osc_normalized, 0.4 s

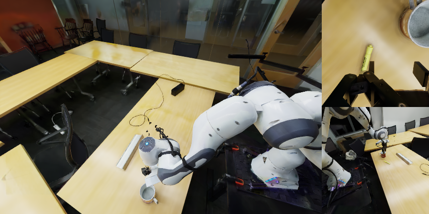R 611 177 159, -6 -4 -100, 81 58 -7, 65. Camera 494 433 978, 21 -68 -70, -96 -28 -1

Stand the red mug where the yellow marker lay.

[0.091, 0.282, 0.008, -0.010, 0.009, 0.122, -0.47]
